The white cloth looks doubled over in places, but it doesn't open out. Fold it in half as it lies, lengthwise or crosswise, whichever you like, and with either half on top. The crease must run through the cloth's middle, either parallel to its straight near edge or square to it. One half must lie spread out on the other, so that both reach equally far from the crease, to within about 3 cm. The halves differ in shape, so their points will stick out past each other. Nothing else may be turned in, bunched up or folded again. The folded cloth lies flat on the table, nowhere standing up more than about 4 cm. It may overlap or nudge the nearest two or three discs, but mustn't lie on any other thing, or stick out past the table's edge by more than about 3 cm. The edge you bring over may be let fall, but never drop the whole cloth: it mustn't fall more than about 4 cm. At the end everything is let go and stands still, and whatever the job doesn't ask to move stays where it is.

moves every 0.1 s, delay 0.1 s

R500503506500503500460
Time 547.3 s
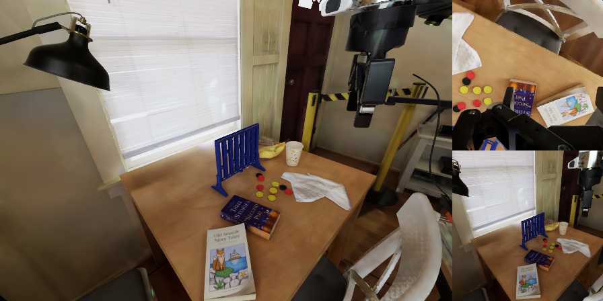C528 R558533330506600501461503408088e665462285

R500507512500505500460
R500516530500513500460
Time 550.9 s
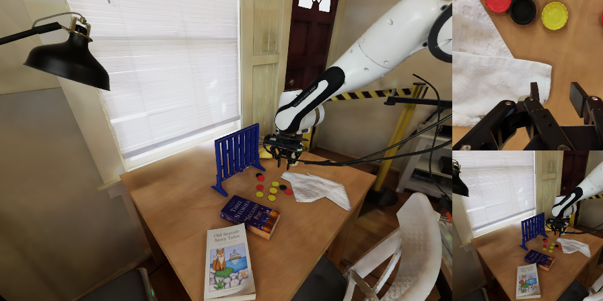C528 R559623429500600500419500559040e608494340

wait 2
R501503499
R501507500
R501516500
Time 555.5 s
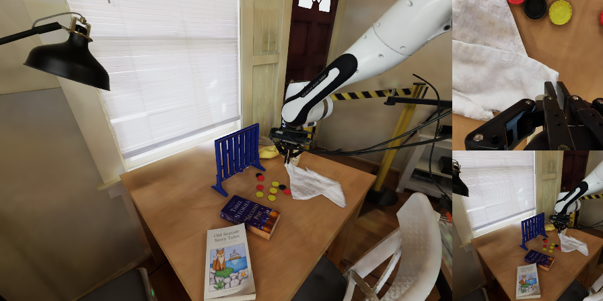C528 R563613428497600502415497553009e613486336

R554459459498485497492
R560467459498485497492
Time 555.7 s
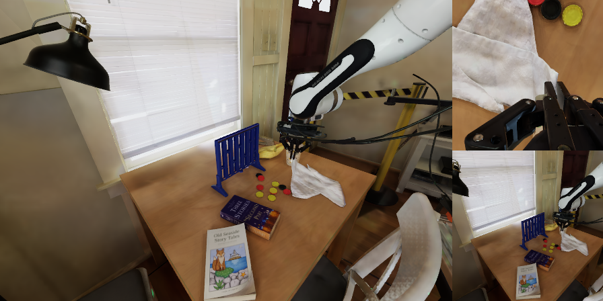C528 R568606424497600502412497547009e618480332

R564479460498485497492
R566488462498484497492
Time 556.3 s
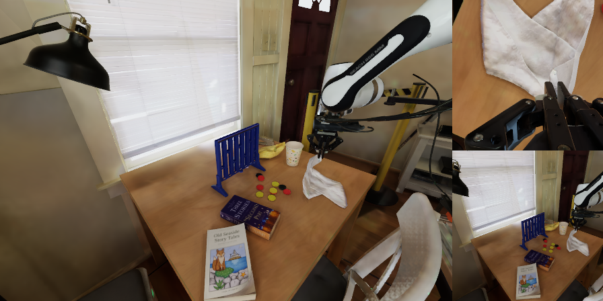C528 R594602413499600499405499530009e631470323

R552532478501488499492
R548536481501489499492
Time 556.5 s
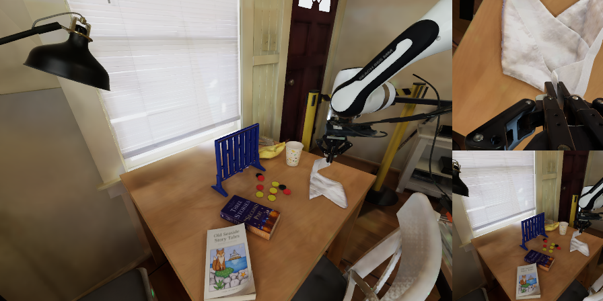C528 R602607411500600499403500524009e633469323

R540541485501491500492
R534546490500492500492
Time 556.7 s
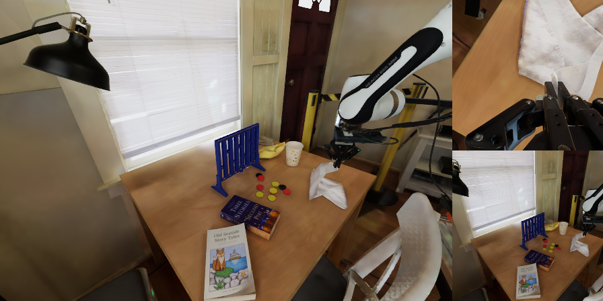C528 R609612408500600500402500520009e634469324

R525546494500494500492
R518545497500495499492
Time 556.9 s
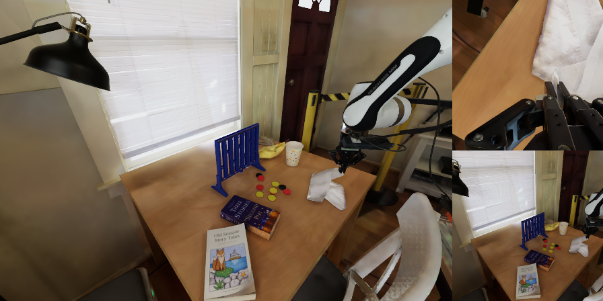C528 R614617407499600500401499517009e634470326

R510535498500496499492
R506526499500497499492
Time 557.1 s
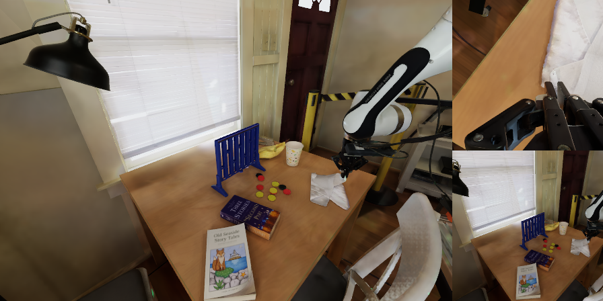C528 R617623406500600500401500516009e632473329

R502515500
R500508501
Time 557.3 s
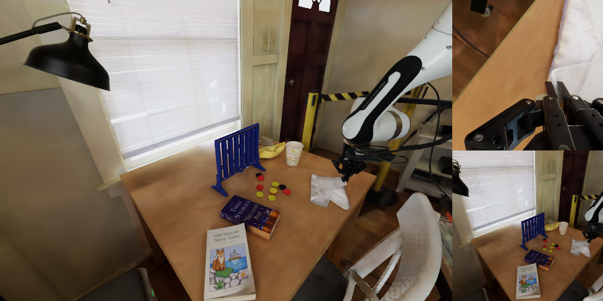C528 R618627406501600500401501515009e631474332

R499504502
R499502502
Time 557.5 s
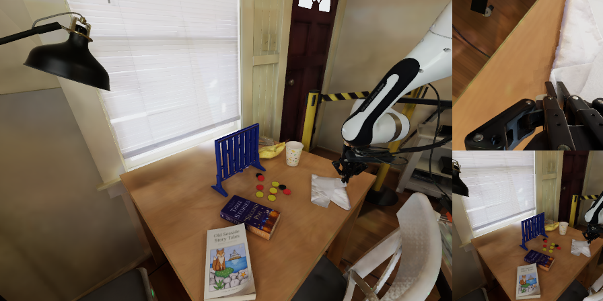C528 R618628406501600500401501515009e631475332

R499502502
R499502502
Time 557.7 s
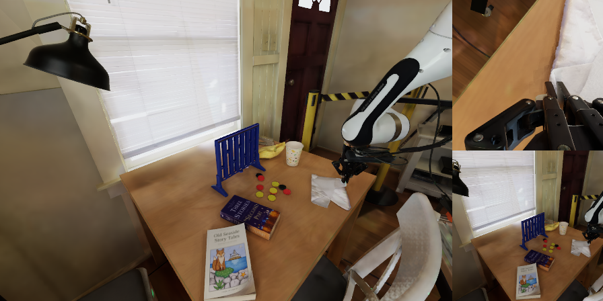C528 R618628406501600500401501515009e631475333

R499502501
R499502501
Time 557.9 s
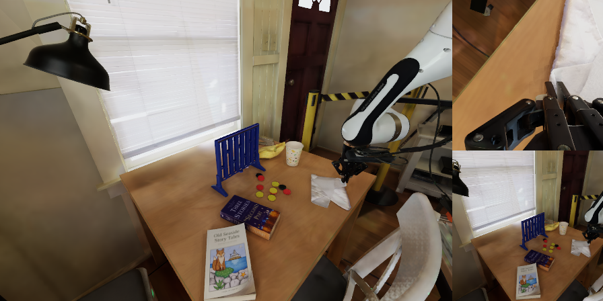C528 R618628406500600500401500514009e631475333

R500502501
hold
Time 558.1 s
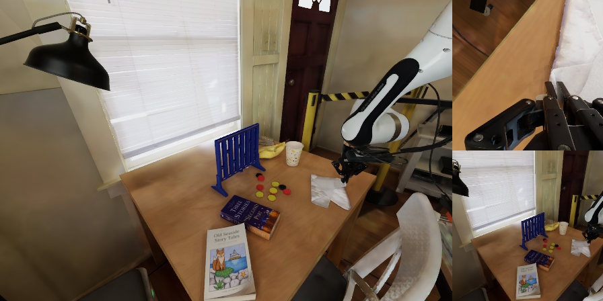C528 R618628406500600500401500513009e631475333

hold
hold
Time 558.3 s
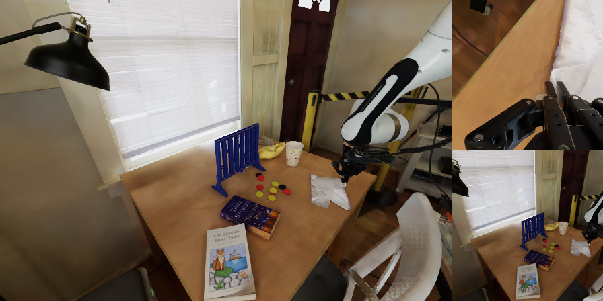C528 R618629406500600500401500513009e631475333

hold
hold
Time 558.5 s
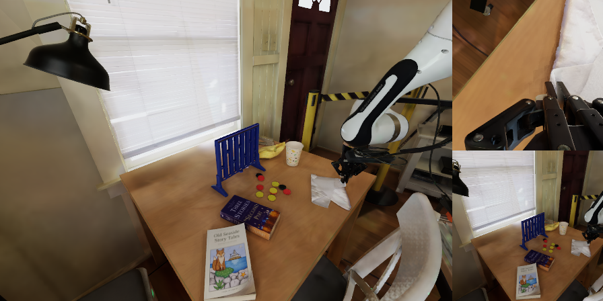C528 R618629406501600500401501513009e630475333

hold
R500499500500500500531
R500499500500500500531
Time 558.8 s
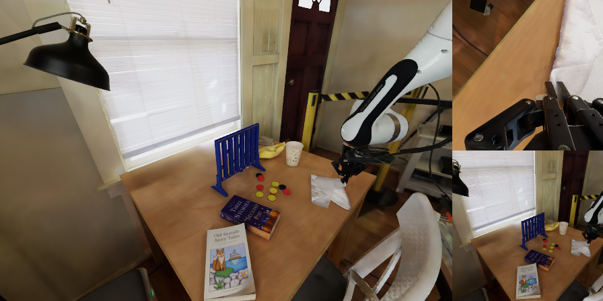C528 R618629406501600500401501513009e630475333

R500496500500500500530
R500492499500500500522
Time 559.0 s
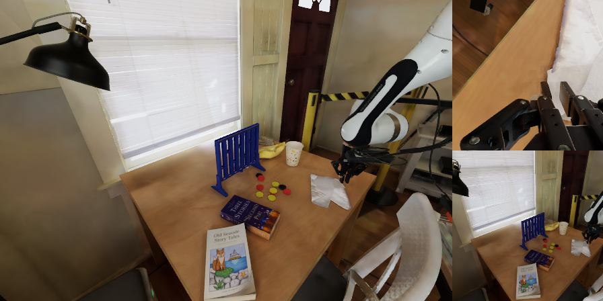C528 R618629406500600500401501513022e630475333

R499482499500500500513
R499473498500500500505
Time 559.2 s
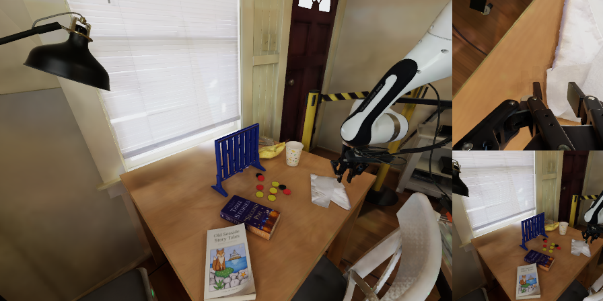C528 R618629407500600500401500513038e631475333

R498457495
R496444490
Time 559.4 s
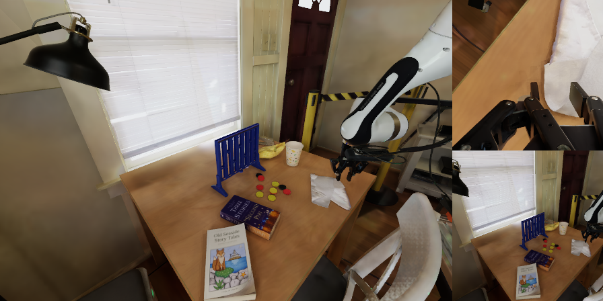C528 R617626408500600501401500513040e631474332

R492433484
R488426479
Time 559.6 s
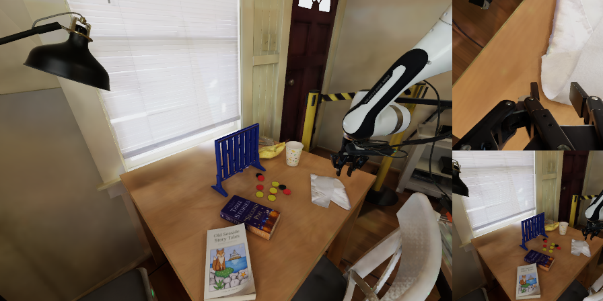C528 R617620409500600502401500512040e633472328

R486429475
R487435472498502500500
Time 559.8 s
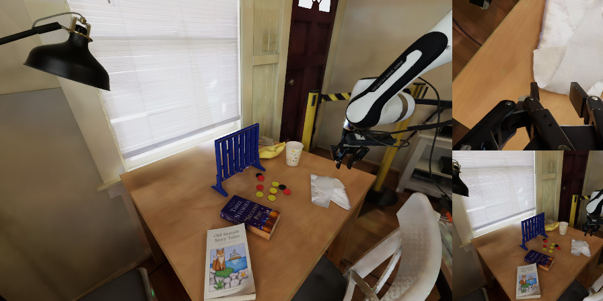C528 R614610409500600502401499511040e637468322

R491452473498502499500
R496466474497502499500
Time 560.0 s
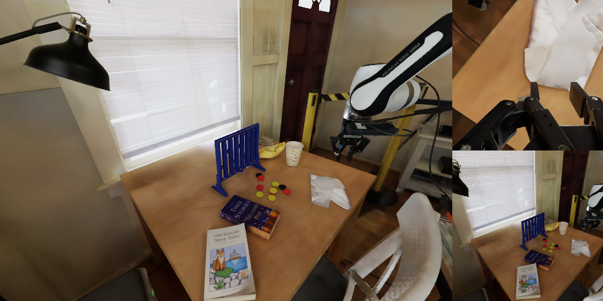C528 R611601408499600502401498511040e641465316

R501482478497502498500
R504492481497502498500
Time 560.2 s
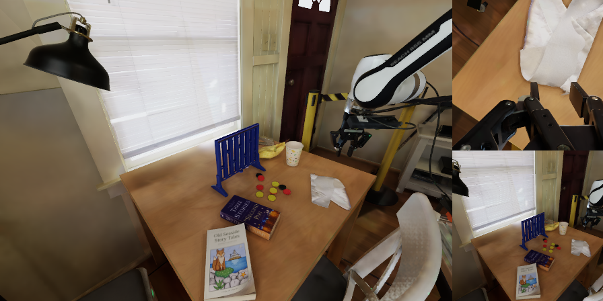C528 R609596406498600502401498511040e644464312

R506497484497502497500
R506498485498502497500
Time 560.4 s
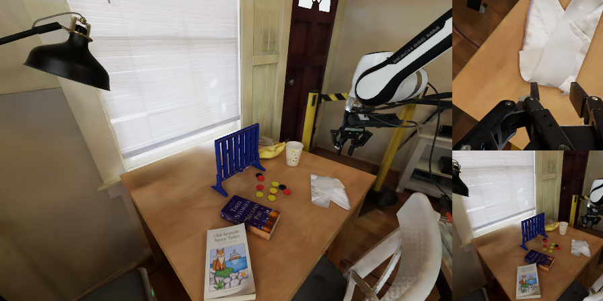C528 R609595405498600502401497511040e644463311

R505498486498502497500
R505498486498502497500
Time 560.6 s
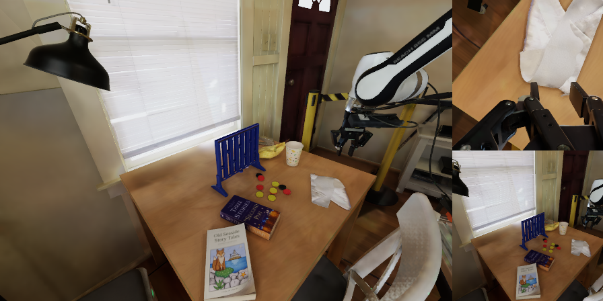C528 R609595405498600502401498512040e644463311

R504497488
R503496491
